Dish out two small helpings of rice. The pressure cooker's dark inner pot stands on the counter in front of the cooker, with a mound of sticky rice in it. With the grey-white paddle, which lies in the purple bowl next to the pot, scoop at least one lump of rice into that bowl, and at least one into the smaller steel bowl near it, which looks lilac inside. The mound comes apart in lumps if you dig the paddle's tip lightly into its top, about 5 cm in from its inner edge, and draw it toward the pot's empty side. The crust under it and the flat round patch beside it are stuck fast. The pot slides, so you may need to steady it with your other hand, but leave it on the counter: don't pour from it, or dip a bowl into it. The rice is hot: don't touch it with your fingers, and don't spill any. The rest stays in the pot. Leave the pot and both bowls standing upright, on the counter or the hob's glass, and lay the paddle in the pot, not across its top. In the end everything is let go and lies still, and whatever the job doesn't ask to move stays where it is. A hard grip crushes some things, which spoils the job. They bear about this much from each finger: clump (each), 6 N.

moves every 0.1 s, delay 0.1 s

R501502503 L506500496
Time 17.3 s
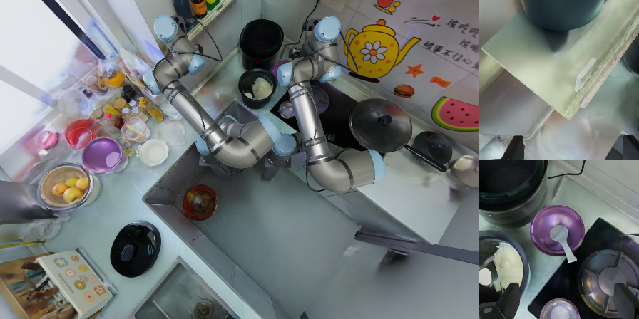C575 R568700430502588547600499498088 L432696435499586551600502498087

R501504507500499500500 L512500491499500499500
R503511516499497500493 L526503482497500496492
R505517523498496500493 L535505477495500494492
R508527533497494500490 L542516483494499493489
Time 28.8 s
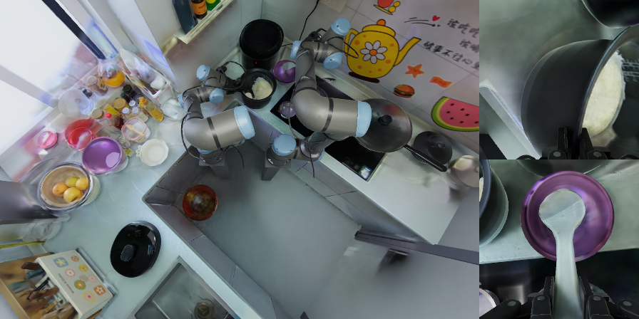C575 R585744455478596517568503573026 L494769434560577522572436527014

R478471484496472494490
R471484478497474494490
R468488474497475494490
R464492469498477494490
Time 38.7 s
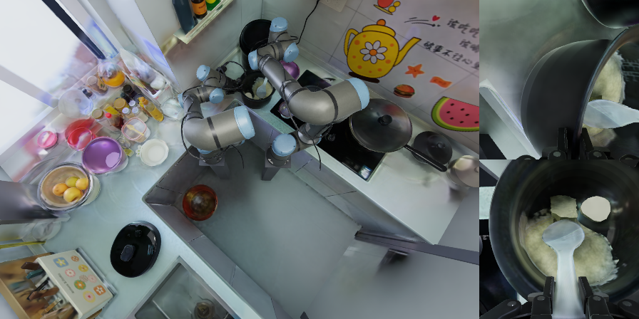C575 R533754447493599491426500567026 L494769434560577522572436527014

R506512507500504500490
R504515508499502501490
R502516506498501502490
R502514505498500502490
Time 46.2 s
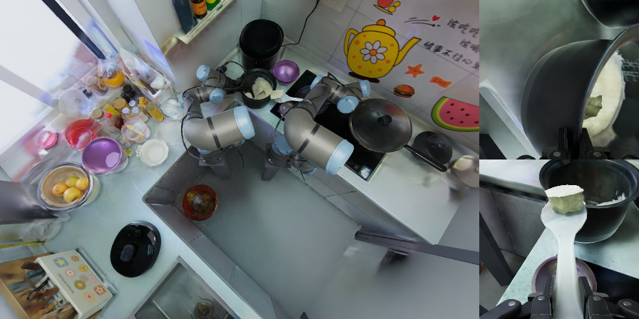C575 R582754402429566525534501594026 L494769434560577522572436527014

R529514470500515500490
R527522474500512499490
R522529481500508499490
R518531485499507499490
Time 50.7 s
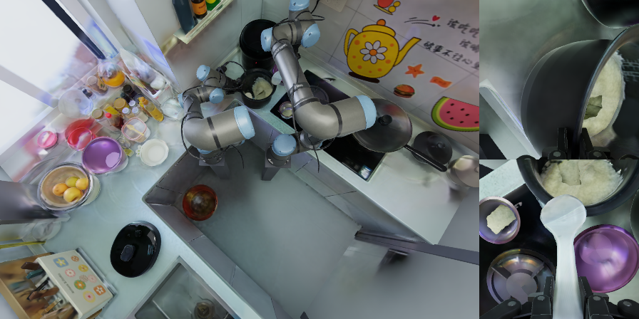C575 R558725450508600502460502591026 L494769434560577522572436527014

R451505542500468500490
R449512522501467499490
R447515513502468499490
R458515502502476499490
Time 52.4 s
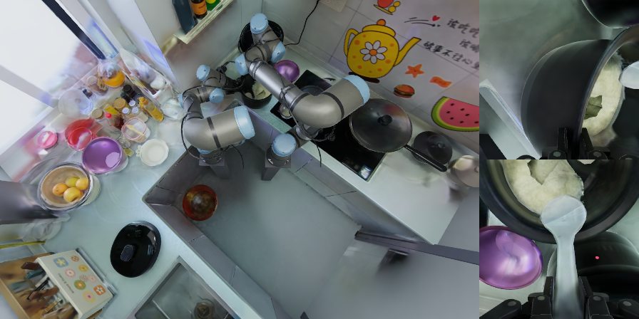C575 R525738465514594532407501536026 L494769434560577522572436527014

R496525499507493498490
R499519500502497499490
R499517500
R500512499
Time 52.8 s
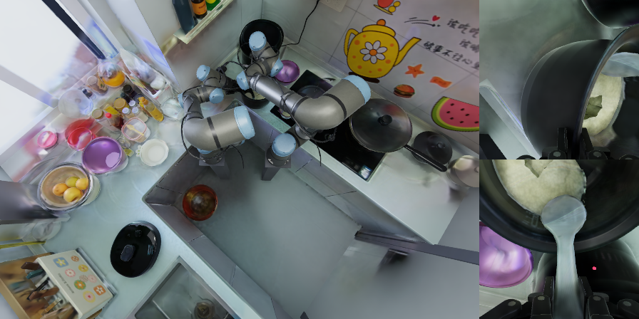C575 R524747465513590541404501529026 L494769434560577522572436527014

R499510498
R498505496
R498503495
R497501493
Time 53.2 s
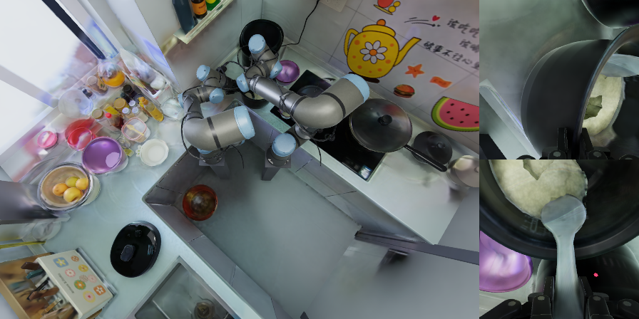C575 R524749464513590541404501529026 L494769434560577522572436527014

R497500492499499500490
R495501492497494501490
R494503493495489502490
R494504495495486502490
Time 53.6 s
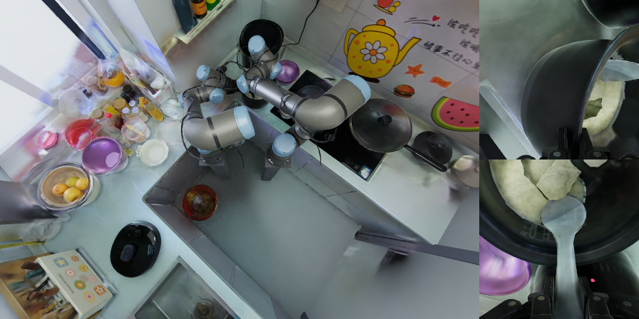C575 R523750462511591539403501525026 L494769434560577522572436527014

R495503496496488501490
R497501498498493500490
R499500499499497500490
hold
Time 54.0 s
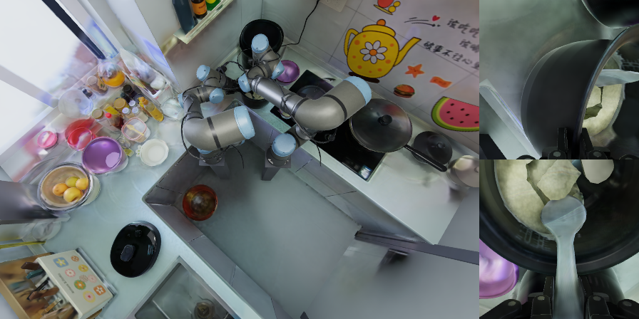C575 R521751460505593536401501512026 L494769434560577522572436527014

hold
hold
hold
R498500498500497500490
R496501496499493500490
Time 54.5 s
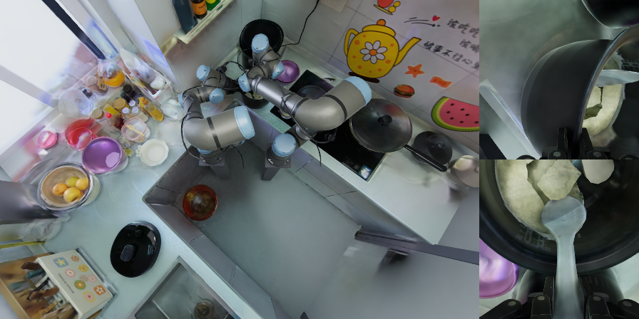C575 R521751460505593536401501512026 L494769434560577522572436527014

R494502491498486500490
R494503488497482500490
R496502489498484500490
R498502492498489500490
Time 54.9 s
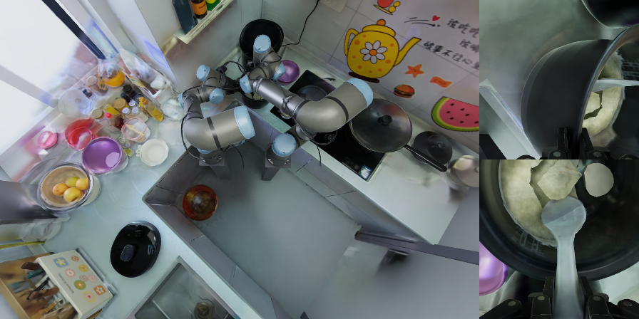C575 R519751457499594534400501495026 L494769434560577522572436527014

R503501495500501500490
R507500497502509500490
R513499497504521500490
R516498497504527500490
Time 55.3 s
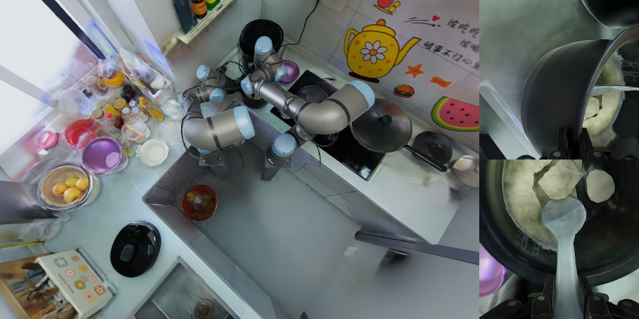C575 R520751456500594535400501497026 L494769434560577522572436527014

R518498496503532500490
R518498496503531499490
R517498494502531499490
R517498492502531499490
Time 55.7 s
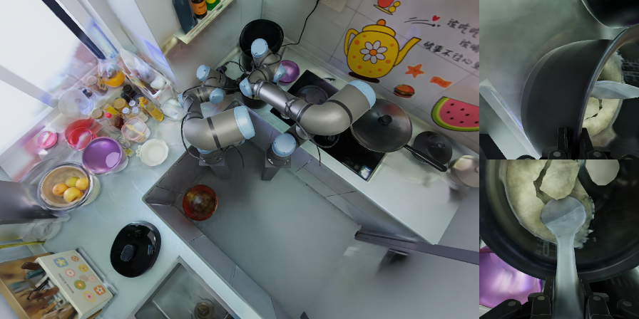C575 R527751455514592536406501535026 L494769434560577522572436527014

R516499490500529500490
R514500490499525501490
R510502491496515503490
R506503493494506505490
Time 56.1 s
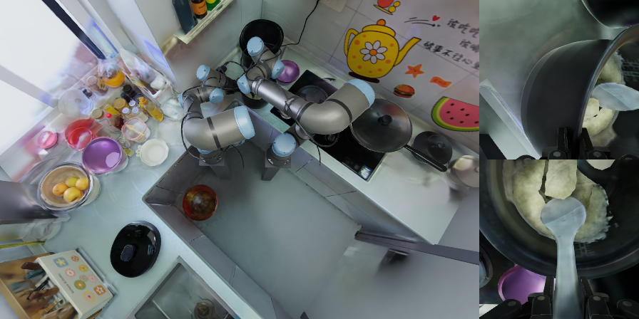C575 R532751451525592529424501564026 L494769434560577522572436527014

R503506497491499508490
R502507499489498509490
R502509501489498510490
R501509501490497509490
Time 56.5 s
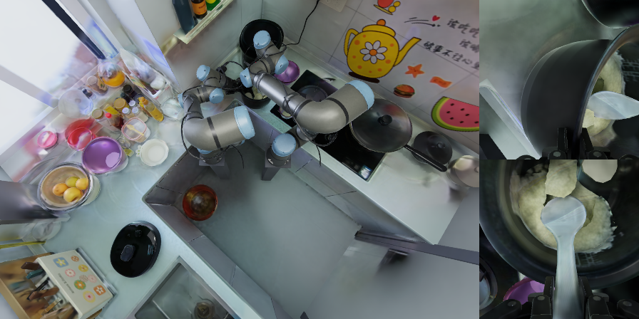C575 R533753450516597518424501565026 L494769434560577522572436527014

R500509501491497507490
R498507501492497506490
R499504500495498503490
R500502500
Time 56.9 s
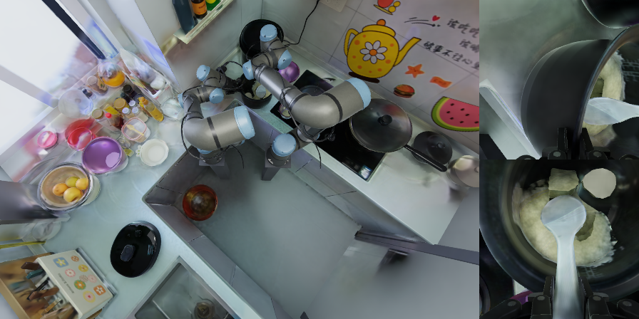C575 R533755451507599507422501563026 L494769434560577522572436527014

hold
hold
hold
R502500500501503499490
R505500500502505499490
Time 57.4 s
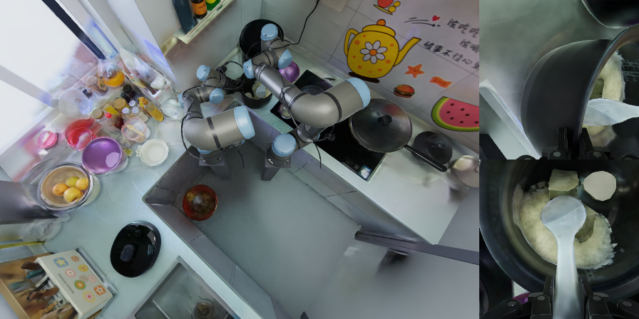C575 R533756451507600506422501562026 L494769434560577522572436527014

R507503500503507498490
R508506501503507498490
R507509501502507498490
R505511501501505499490
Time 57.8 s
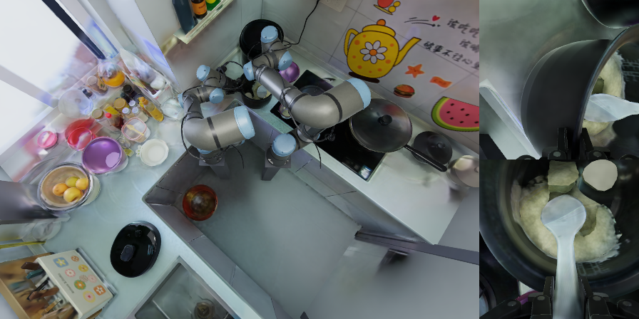C575 R536757451510599509427501569026 L494769434560577522572436527014

R504512500499504501490
R504512501499503501490
R502507500
R501504500
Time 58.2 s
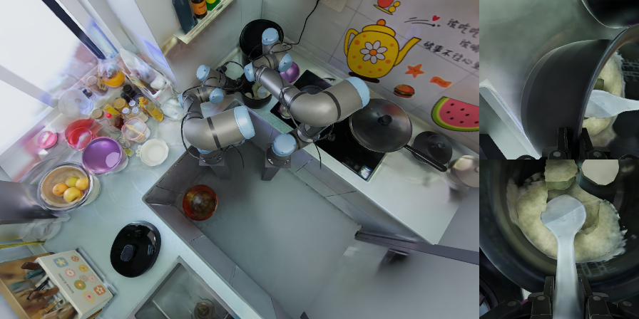C575 R537761451510599508431501572026 L494769434560577522572436527014

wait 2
R500501499500499501490
hold
R499502498499499501490
R498501498499499501490
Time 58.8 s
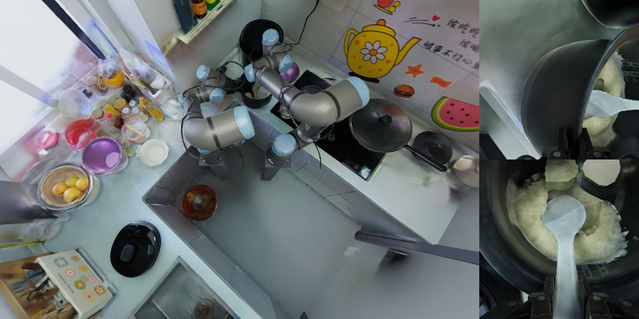C575 R537762451509599508430501572026 L494769434560577522572436527014

R495502497498497502490
R493503497498494502490
R493504497496493503490
R494506498495494504490
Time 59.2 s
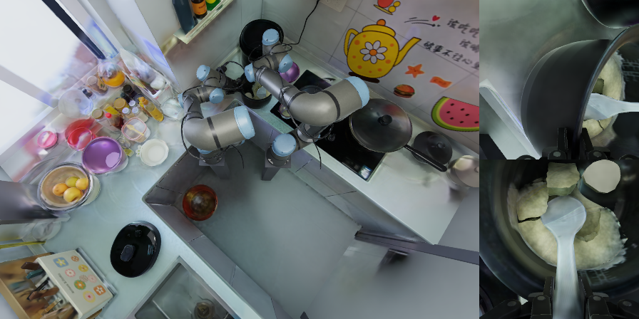C575 R536762450507600506427501569026 L494769434560577522572436527014

R497508499492496507490
R499511499491497508490
R499514500489497509490
R498516501489497509490
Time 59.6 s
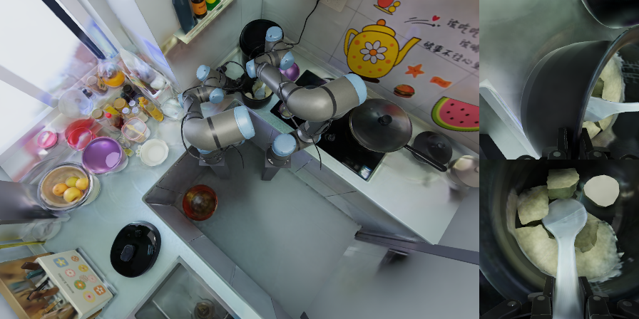C575 R534765450498600497424500565026 L494769434560577522572436527014

R496515500491497507490
R493513498493497505490
R490510496495497503490
R489508496496496503490
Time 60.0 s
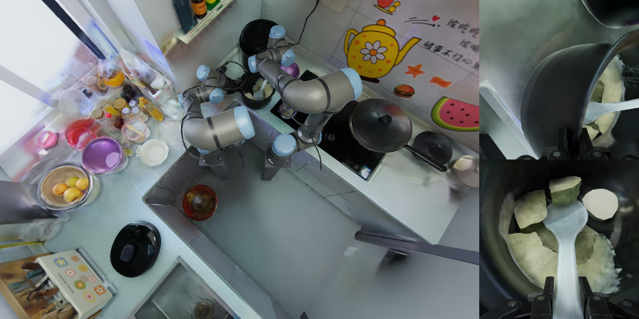C575 R532770450490599487421501562026 L494769434560577522572436527014

R489508498495495504490
R489509500493495505490
R492506503491495506490
R494501505492495506490
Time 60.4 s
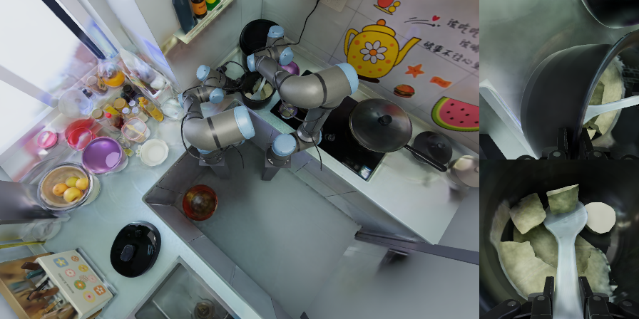C575 R529773450487597479418501557026 L494769434560577522572436527014

R497494505493497505490
R498492505493499505490
R500490503494501504490
R501491503495501503490
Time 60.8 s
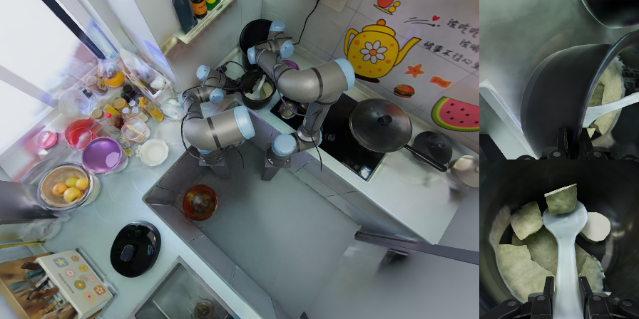C575 R528771451481593469416501555026 L494769434560577522572436527014

R501494501
R500498501
hold
hold
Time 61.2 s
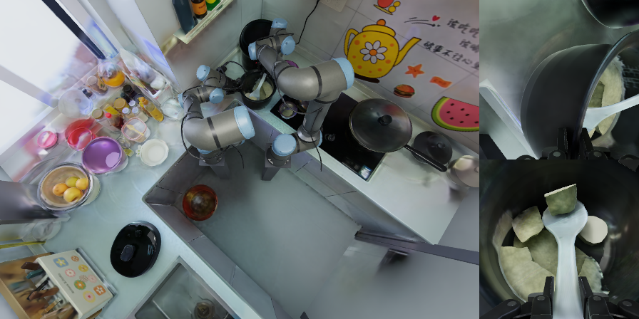C575 R528769452480592467417502555026 L494769434560577522572436527014

R502499499498502501490
R503497499496504501490
R508493497491509502490
R511490496487512503490
R517487494485515506490
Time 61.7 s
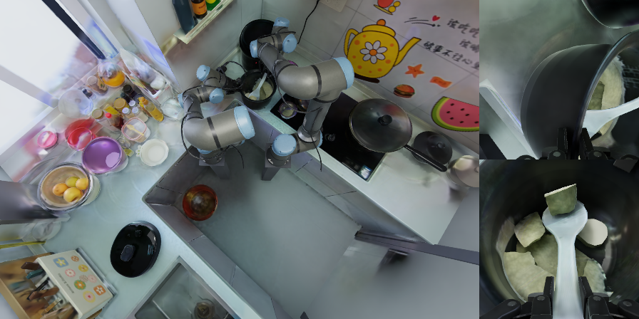C575 R529767451475589462421504561026 L494769434560577522572436527014

R518486493486515509490
R518485493488515510490
R515486493490515511490
R511489495493511508490
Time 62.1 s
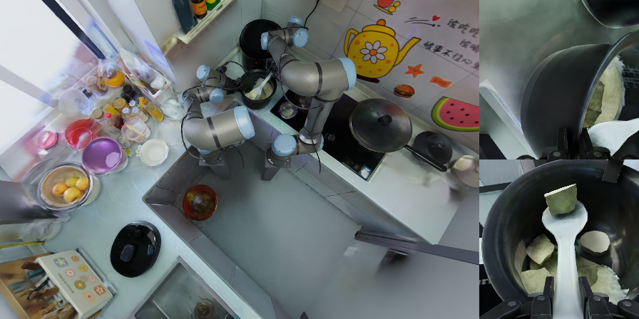C575 R536762449458578453433508574026 L494769434560577522572436527014

R507493496496508505490
R503497498498503502490
R502499500
hold
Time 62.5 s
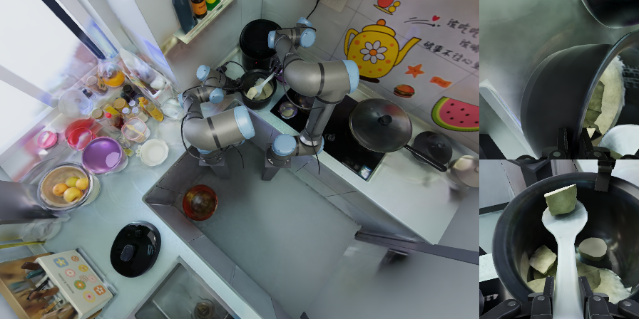C575 R538760448450573454439508579026 L494769434560577522572436527014

hold
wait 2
R501497499499501501490
R502494498499501502490
R506487496498503505490
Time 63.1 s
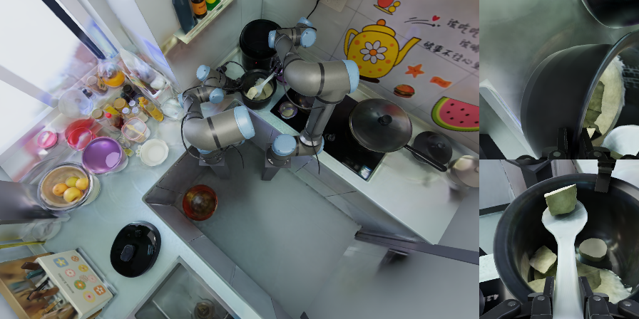C575 R538760448449572453440508579026 L494769434560577522572436527014

R508482494497505507490
R513481492497508506490
R515485492499509503490
R525489497500512500490
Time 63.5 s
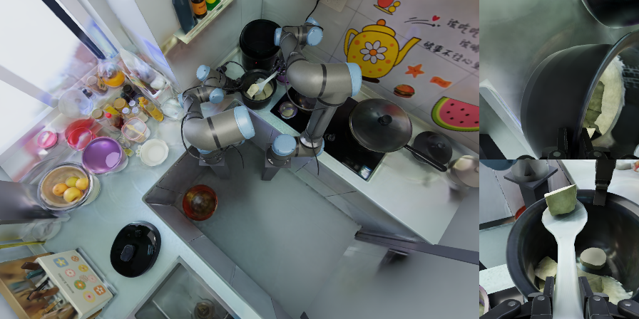C575 R542754445441567455445507583026 L494769434560577522572436527014

R533491503500514500490
R544494511500517500490
R548494515500519500490
R551497515500521500490
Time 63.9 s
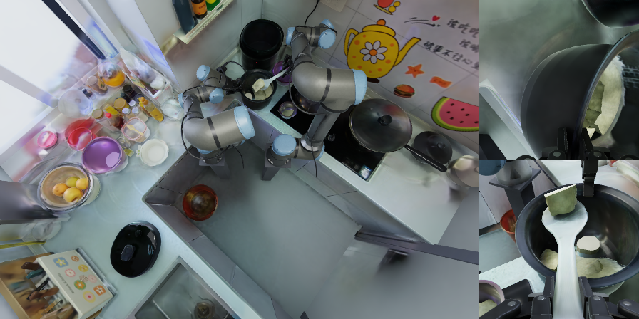C575 R555751447433566466461507592026 L494769434560577522572436527014

R551499512500523500490
R549502509500524500490
R547503507500525500490
R543503506500525500490
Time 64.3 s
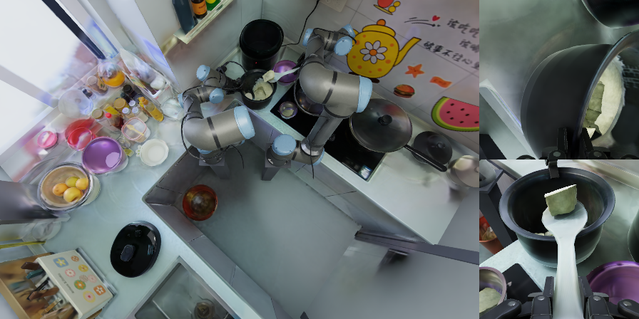C575 R573751452426566487489508599026 L494769434560577522572436527014

R542503506501525500490
R537506508500523500490
R534509509500521500490
R529517510500519500490
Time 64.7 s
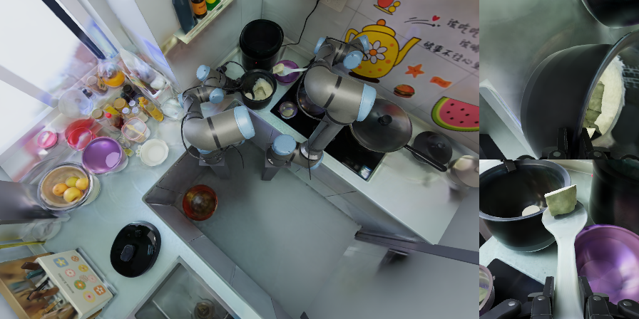C575 R588753455426567510519507598026 L494769434560577522572436527014

R527526510500517500490
R522529510500514500490
R518528509500511500490
R511520506500507500490
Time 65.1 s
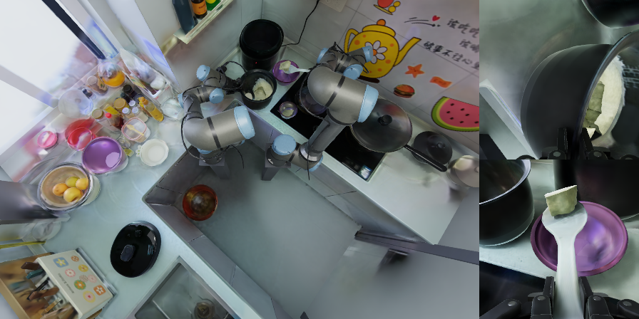C575 R597762458430567525539507592026 L494769434560577522572436527014

R507514504500505500490
R503506502
R501503500
hold
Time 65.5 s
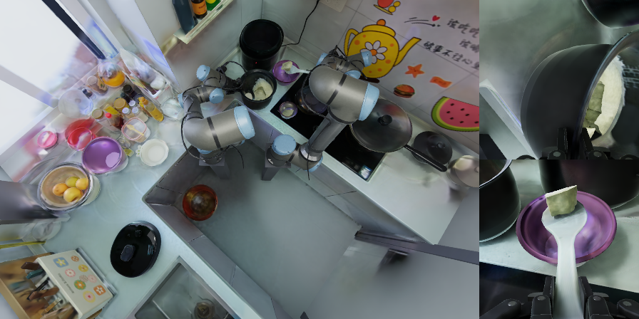C575 R600766460431567529544507589026 L494769434560577522572436527014

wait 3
R499505501500500499490
R499510503501500497490
R497515505500500493490
R496517505499499489490
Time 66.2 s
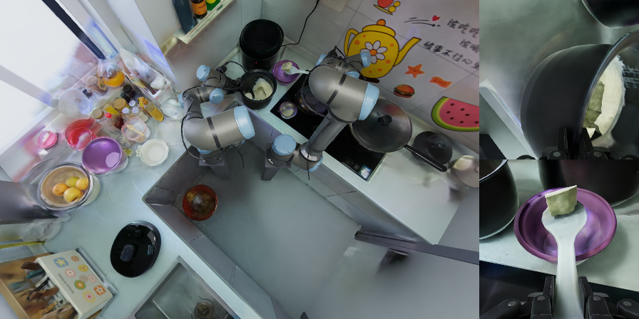C575 R600768460433568530545505589026 L494769434560577522572436527014

R493510504494499484490
R492501504491499480490
R491494504490500480490
R492494504491500482490
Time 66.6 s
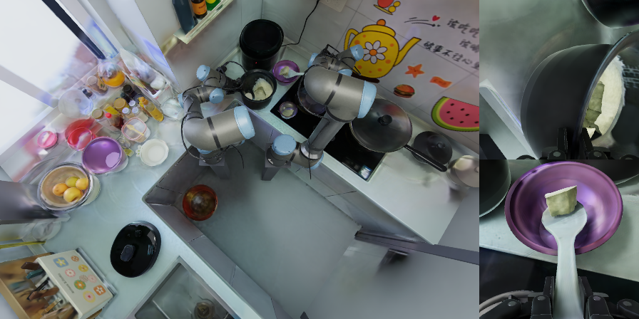C575 R597772462448582523545503589026 L494769434560577522572436527014

R492494503491500483490
R492494503491500483490
R492491503491500482490
R493488504491500482490
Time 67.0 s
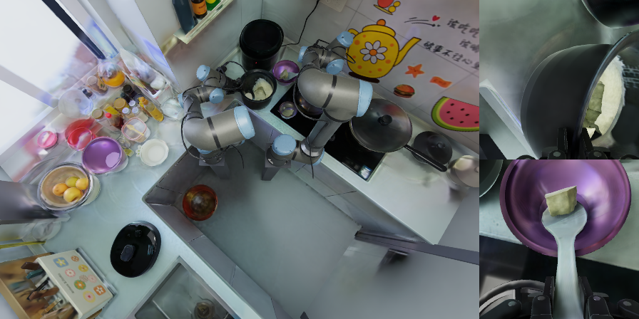C575 R594770463468594513545503589026 L494769434560577522572436527014

R492481505490500479490
R491476505488500476490
R488472506487500474490
R487472507487500473490
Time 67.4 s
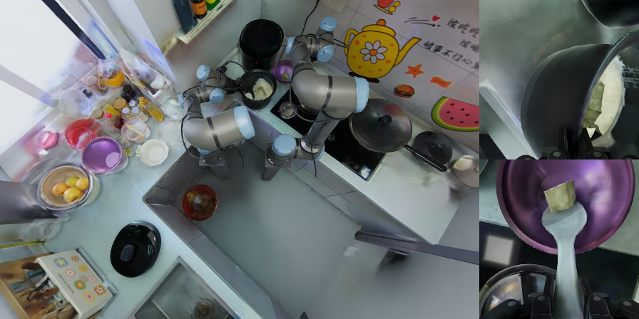C575 R591763464495600499546503589026 L494769434560577522572436527014

R490474506490500480490
R494477504493500486490
R500472501497500495490
R502466500
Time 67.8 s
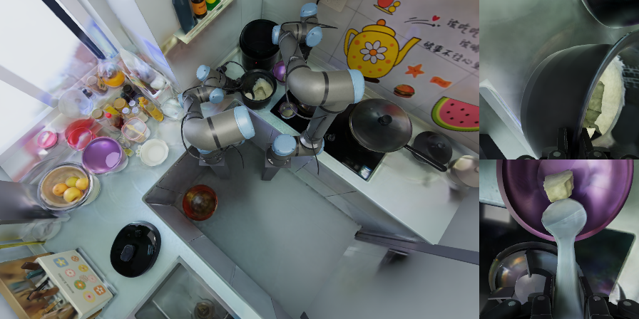C575 R588754466519597487547502588026 L494769434560577522572436527014

R504459496502497503490
R505458492503495506490
R503461486506489512490
R501465482507485517490
